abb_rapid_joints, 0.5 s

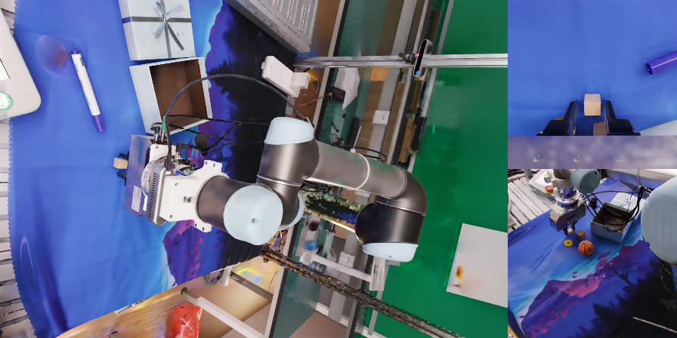R joints -5 -60 81 -111 -90 -6, 678 47 19, 0 0 -100, 0 -100 0, 32. Camera 991 -52 579, -81 11 -58, -59 -17 79
MoveAbsJ [-5.4,-60.1,81.0,-110.8,-90.2,-5.6], vmax, fine, tool0;
g_MoveTo 32.2;

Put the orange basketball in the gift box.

MoveAbsJ [-5.4,-63.5,79.1,-105.5,-90.1,-5.7], vmax, fine, tool0;
g_MoveTo 32.7;
